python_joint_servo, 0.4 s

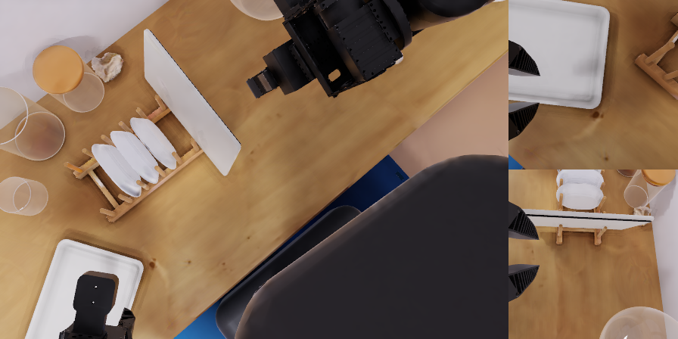R joints -66 -69 85 -142 -139 11 -66, 326 -134 241, 31 21 -93, -1 -98 -22, 27. L joints -53 86 -96 -139 69 51 27, 211 287 77, 22 -8 -97, -75 -65 -12, 30. Camera 159 24 887, 12 -9 -99, -63 -78 0
right.servo_j([-1.156, -1.201, 1.475, -2.472, -2.425, 0.190, -1.157])
right.gripper.move(0.027)
left.servo_j([-0.923, 1.497, -1.675, -2.434, 1.211, 0.883, 0.470])
left.gripper.move(0.030)

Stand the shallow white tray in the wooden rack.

right.gripper.move(0.028)
left.servo_j([-0.873, 1.469, -1.724, -2.459, 1.146, 0.907, 0.587])
left.gripper.move(0.031)
